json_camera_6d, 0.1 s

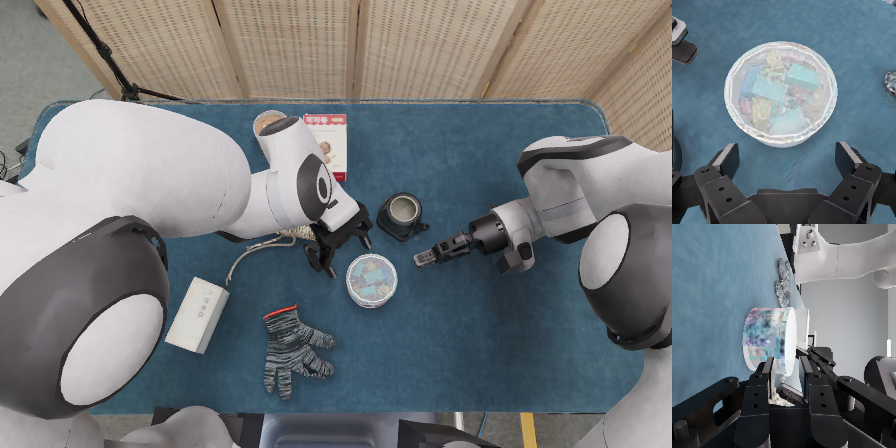R 176 70 813, -92 37 8, -20 -28 -94, 23. L 29 73 841, 36 69 63, -75 61 -24, 85. Camera 858, 0 -35 -94
{"right": {"position": [0.176, 0.070, 0.813], "rotation": [0.326, 0.885, -0.332, -0.199, -0.279, -0.939], "gripper": 0.023}, "left": {"position": [0.029, 0.073, 0.841], "rotation": [0.553, 0.383, -0.740, -0.752, 0.612, -0.244], "gripper": 0.085}}

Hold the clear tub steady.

{"right": {"position": [0.167, 0.080, 0.817], "rotation": [0.293, 0.895, -0.336, -0.201, -0.286, -0.937], "gripper": 0.023}, "left": {"position": [0.042, 0.087, 0.856], "rotation": [0.538, 0.379, -0.753, -0.754, 0.616, -0.229], "gripper": 0.085}}
